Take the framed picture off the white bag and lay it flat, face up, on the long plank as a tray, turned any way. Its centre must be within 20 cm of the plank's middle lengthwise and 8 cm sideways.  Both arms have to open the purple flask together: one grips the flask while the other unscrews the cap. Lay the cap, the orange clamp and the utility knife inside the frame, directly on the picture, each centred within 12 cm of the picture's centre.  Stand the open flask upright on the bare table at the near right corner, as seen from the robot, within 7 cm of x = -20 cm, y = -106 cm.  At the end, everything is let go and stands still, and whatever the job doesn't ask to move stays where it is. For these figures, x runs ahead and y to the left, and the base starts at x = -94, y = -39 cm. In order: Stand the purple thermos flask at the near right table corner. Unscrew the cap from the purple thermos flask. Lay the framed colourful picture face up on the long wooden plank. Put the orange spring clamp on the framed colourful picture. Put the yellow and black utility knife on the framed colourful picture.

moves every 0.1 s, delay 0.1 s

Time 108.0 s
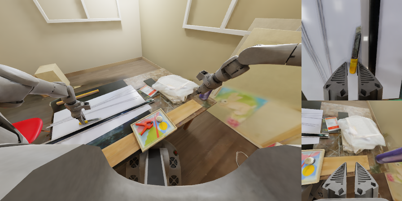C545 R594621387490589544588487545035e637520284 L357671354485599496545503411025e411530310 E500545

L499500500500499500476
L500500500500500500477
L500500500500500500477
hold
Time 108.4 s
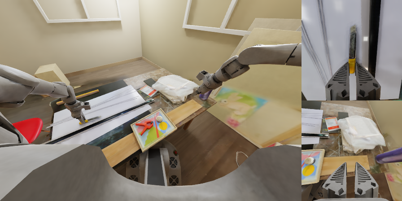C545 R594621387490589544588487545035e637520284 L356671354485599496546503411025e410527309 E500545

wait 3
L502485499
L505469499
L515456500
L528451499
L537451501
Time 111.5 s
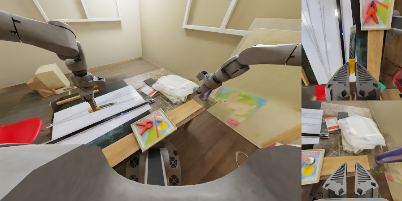C545 R594621387490589544588487545035e637520284 L417611342485599493547501412024e405479290 E500545

L524512506499505501490e525491524
L528514507498505500490e529493526
L533517507498504499490e533494528
L538519506499504499490e538496529
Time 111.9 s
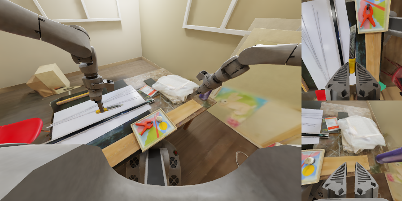C545 R594621387490589544588487545035e637520284 L428616343486599491543498410024e416476300 E500545

L543521505500504499490e542499529
L548524504500503499490e545502529
L552527503e548507528
L555530500500502499490e551511526
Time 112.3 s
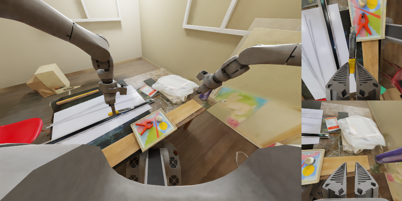C545 R594621387490589544588487545035e637520284 L447625344487599490541497409024e433476310 E500545

L556532496501501499490e552513523
L558532494502500499490e553516519
L558532491501499499490e552518515
L557533488501498500490e552521512
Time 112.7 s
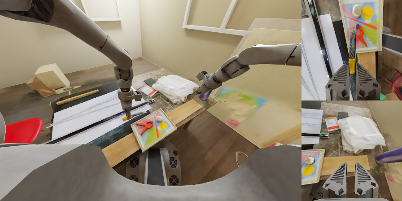C545 R594621387490589544588487545035e637520284 L467636341489599491542497409024e451481318 E500545

L554532485502498501490e550522508
L551531481502498501490e547522504
L546529479502497501490e543522500
L542527478502497501490e540521498
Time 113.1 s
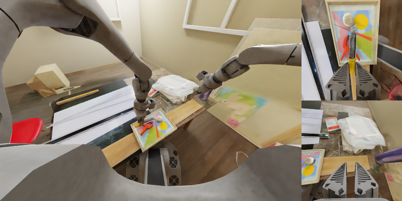C545 R594621387490589544588487545035e637520284 L490649333488599492548499412024e472490320 E500545

L537524478502497501490e536519496
L532521478502498501490e531517494
L526517481502498501490e526515494
L521513483501498501490e520513495
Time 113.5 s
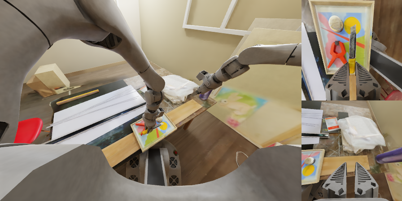C545 R594621387490589544588487545035e637520284 L502658324486599494552502415024e484496319 E500545

L516509488e515510496
L510506494501499501490e509507497
L506503499e504504499
L504501500
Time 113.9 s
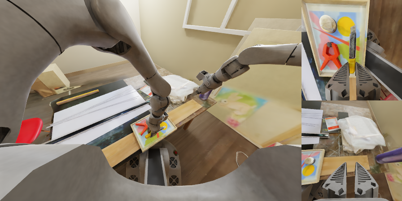C545 R594621387490589544588487545035e637520284 L506660321485599494553503415024e488499318 E500545

hold
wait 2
L501504500
L501507500
L501508500e488512509
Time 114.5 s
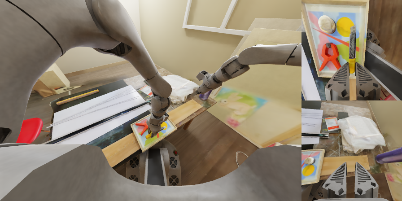C545 R594621387490589544588487545035e637520284 L507661320485599494554503416024e488501318 E500545

L500507501e484513511
L498507499
L499506500
L500505502
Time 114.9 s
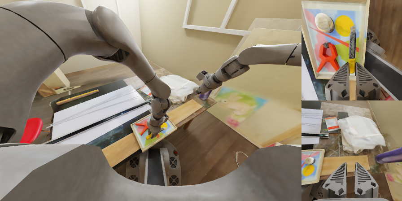C545 R594621387490589544588487545035e637520284 L507663319485599494554503416024e485505321 E500545

L500505503e490509506
L499505502500500499490e488510506
L499506500
L499506500
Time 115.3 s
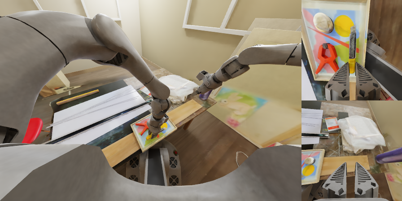C545 R594621387490589544588487545035e637520284 L507665320486599494554502416024e483507322 E500545

L499506501
L500506501
L501506502e493510504
L501506502e492510504
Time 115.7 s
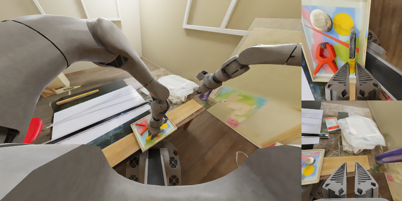C545 R594621387490589544588487545035e637520284 L508667319486599494554502416024e482509322 E500545

L499505500
L499503501
L500501503
L500501503
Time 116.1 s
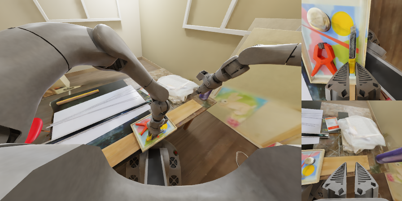C545 R594621387490589544588487545035e637520284 L507668319486599493554502416024e481511323 E500545

L499500503
L499500503
hold
hold
hold
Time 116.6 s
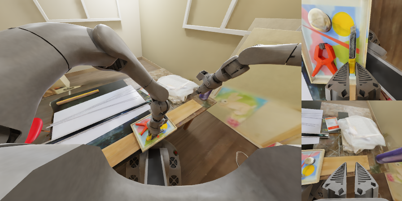C545 R594621387490589544588487545035e637520284 L507668319486599494554502416024e481511323 E500545

L500500500500499500515
L500500500500499500515
L501500500500499500514
hold
hold
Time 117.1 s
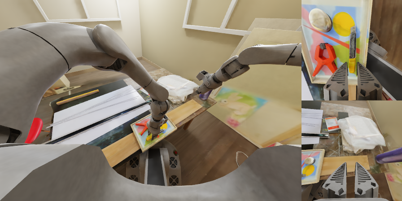C545 R594621387490589544588487545035e637520284 L507668320485599494554503416038e481511323 E500545

hold
hold
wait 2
L500487499
L500474499
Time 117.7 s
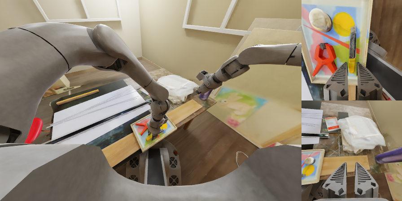C545 R594621387490589544588487545035e637520284 L507667319486599493555502416038e480509323 E500545

L495461500
L490453499
L487449499
L486449499
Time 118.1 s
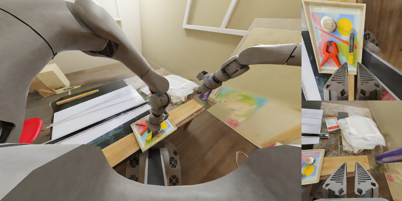C545 R594621387490589544588487545035e637520284 L506650317486599493555502417038e475496322 E500545

L488457499
L490464499
L493480500
L496492501
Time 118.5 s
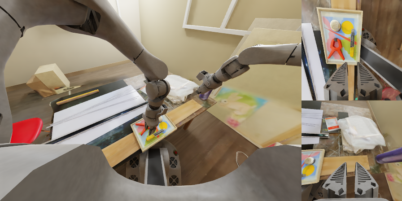C545 R594621387490589544588487545035e637520284 L502636317486599494555502417038e470485319 E500545

L498498500
L498499499
L498499499
L498499499
hold
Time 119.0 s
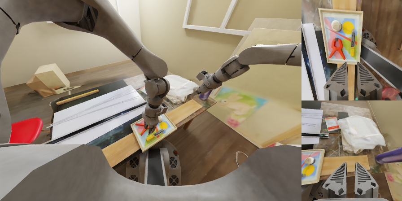C545 R594621387490589544588487545035e637520284 L502636317486599494555503417038e470484318 E500545

hold
hold
hold
hold
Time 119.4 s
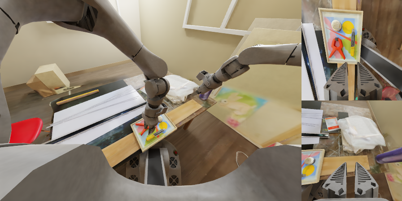C545 R594621387490589544588487545035e637520284 L502636317486599494555503416038e470483318 E500545

hold
hold
hold
hold
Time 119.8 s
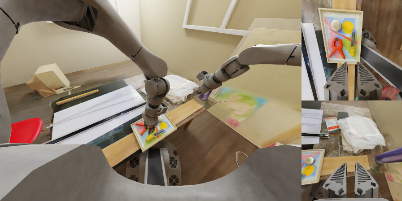C545 R594621387490589544588487545035e637520284 L502636317486599494555503416038e470483318 E500545

hold
hold
hold
hold
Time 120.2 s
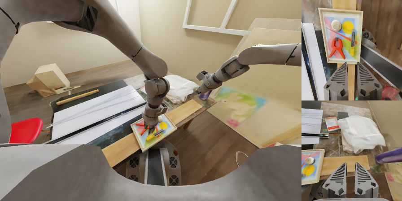C545 R594621387490589544588487545035e637520284 L502636317486599494555503416038e470483318 E500545

done
